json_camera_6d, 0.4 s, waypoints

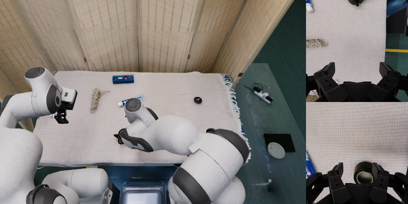R -89 136 1079, -2 38 92, 1 92 -38, 57. L -431 62 940, -2 52 86, -3 86 -52, 85. Camera 1156, 2 -54 -84
{"right": {"position": [-0.089, 0.136, 1.079], "rotation": [1.000, -0.003, 0.018, 0.009, 0.925, -0.380], "gripper": 0.057}, "left": {"position": [-0.431, 0.062, 0.940], "rotation": [0.999, 0.038, -0.001, -0.033, 0.855, -0.517], "gripper": 0.085}}

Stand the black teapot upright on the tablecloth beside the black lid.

{"right": {"position": [-0.169, 0.153, 1.127], "rotation": [1.000, 0.011, 0.019, -0.003, 0.929, -0.370], "gripper": 0.050}, "left": {"position": [-0.431, 0.061, 0.940], "rotation": [0.999, 0.038, -0.001, -0.033, 0.856, -0.517], "gripper": 0.085}}
